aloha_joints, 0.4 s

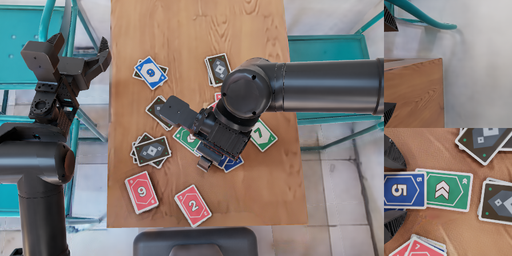R joints -86 -26 108 -103 -132 60 -49, 309 -58 9, -1 0 -100, 82 -57 0, 61. L joints -1 10 1 -117 9 41 -6, 578 232 118, 94 -15 -29, -15 -99 1, 94. Camera 189 -1 750, 24 -1 -97, -4 -100 0
[-0.021, 0.181, 0.021, -2.046, 0.161, 0.709, -0.100, 1.00, -1.502, -0.451, 1.879, -1.795, -2.306, 1.045, -0.860, 0.65]

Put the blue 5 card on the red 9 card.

[-0.021, 0.181, 0.021, -2.046, 0.161, 0.709, -0.100, 1.00, -1.503, -0.449, 1.878, -1.793, -2.297, 1.051, -0.854, 0.53]
